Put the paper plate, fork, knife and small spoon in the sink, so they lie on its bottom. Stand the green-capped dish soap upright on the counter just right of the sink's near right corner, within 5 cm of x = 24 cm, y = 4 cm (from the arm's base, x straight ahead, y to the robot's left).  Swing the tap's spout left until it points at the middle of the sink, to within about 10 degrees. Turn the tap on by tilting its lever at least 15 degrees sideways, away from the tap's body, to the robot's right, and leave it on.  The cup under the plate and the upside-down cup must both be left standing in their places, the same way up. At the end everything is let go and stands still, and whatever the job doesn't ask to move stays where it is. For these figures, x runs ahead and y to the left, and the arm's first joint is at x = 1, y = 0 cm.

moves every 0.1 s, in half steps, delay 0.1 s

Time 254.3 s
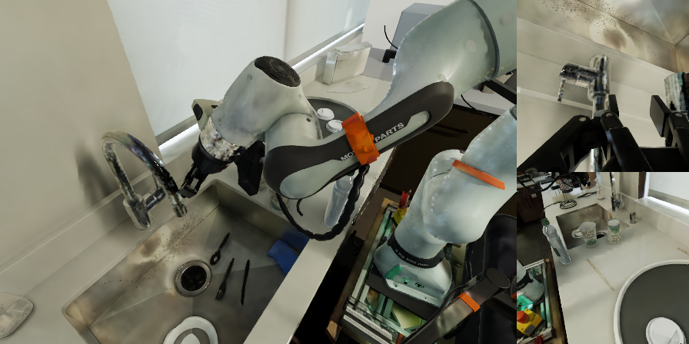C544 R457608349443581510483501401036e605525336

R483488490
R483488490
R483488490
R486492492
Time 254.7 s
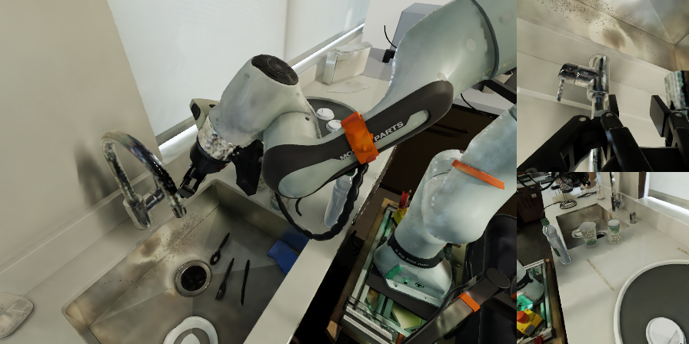C544 R456607348443582510483501401036e604525336

R491496495
hold
hold
R502500504
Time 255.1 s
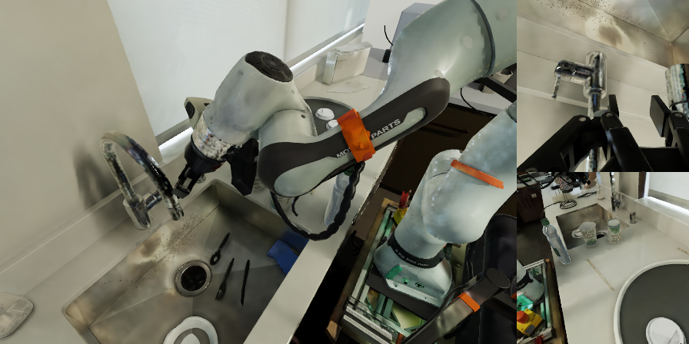C544 R454606347443582510483500401036e603525337

R502500504
R502500504
R502500504
R502500504
R502500504
R502500504
R502500504
R502500504
R502500504
R502500504
R502500504
R502500504
R502500504
R515506530
R526510558500502500500
R531518584499504497500
R530528600
R511538589499502497500
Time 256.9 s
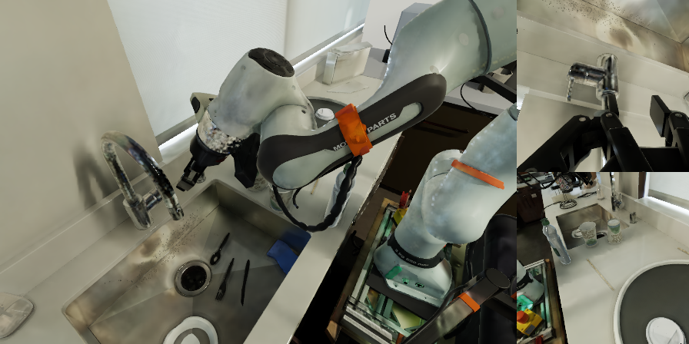C544 R456607355445582511480500402036e604525338

R491546572
R463554553498498499500
R442562545
R424564540
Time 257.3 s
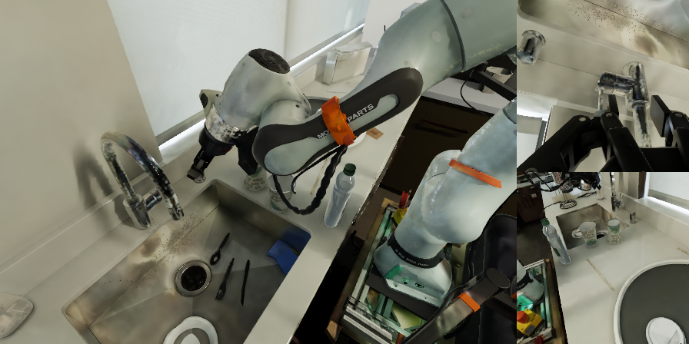C544 R458613368447584513477501403036e600525341

R412562538499498502500
R405562536
R403560532496500502500
R400560530495500501500
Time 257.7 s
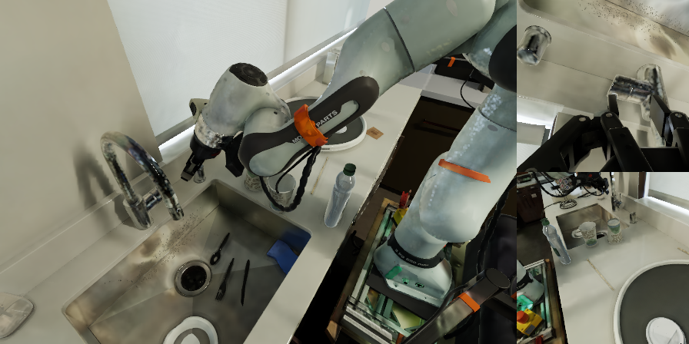C544 R449622376449585514477502403036e589527349

R398558529495500501500
R396556525
R393556522
R391556513
